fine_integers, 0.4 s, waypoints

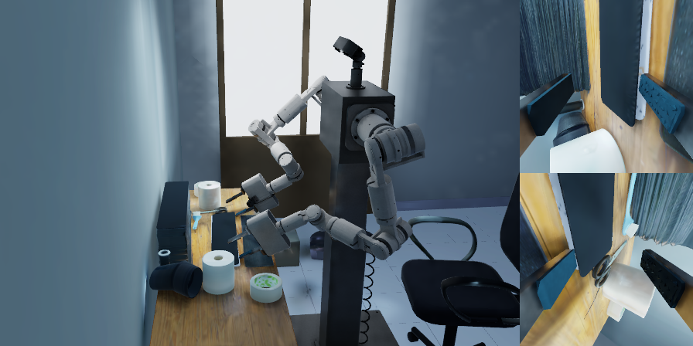R 427 -257 51, 83 -20 -52, 53 -1 85, 68. L 436 104 49, 83 -23 -51, -52 2 -85, 67. Camera 523 1713 928, -10 -93 -34, -99 11 0
42724,-25692,5077,16502,14568,7116,6818,43582,10381,4879,-15281,17693,-11010,6705

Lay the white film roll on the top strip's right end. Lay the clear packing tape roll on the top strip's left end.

41503,-25606,6544,16527,14617,7147,6731,42716,10557,6497,-15287,17665,-11052,6838
